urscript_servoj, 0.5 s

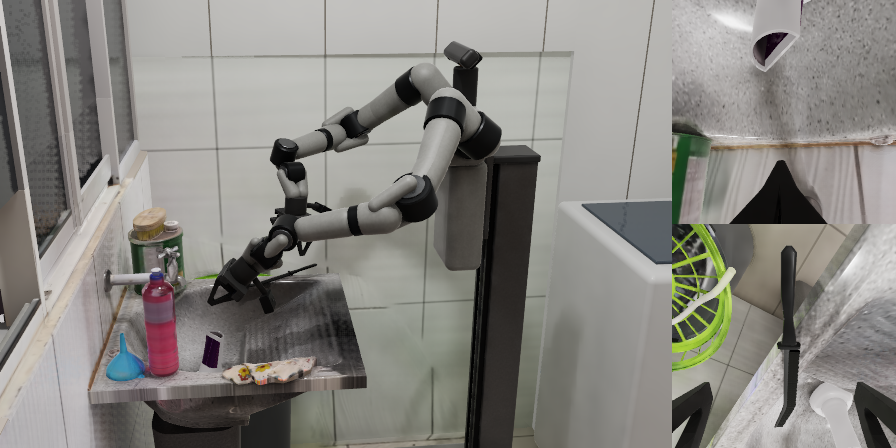R joints -47 29 -51 -96 -57 -71 -69, 413 -23 77, 10 5 -99, -51 86 0, 89. L joints -39 44 -43 -81 -114 -30 -10, 603 243 57, 69 -12 -71, 17 99 -1, 0. Camera 467 1803 804, -9 -94 -34, -100 9 0
servoj([-0.8251, 0.5047, -0.8948, -1.6777, -0.9986, -1.2330, -1.2094]) # right
rq_move(2) # right
servoj([-0.6858, 0.7593, -0.7579, -1.4208, -1.9881, -0.5183, -0.1819]) # left
rq_move(255) # left

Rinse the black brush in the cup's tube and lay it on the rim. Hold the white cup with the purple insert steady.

servoj([-0.6400, 0.8012, -0.7824, -1.4064, -2.1062, -0.5013, -0.0183]) # left
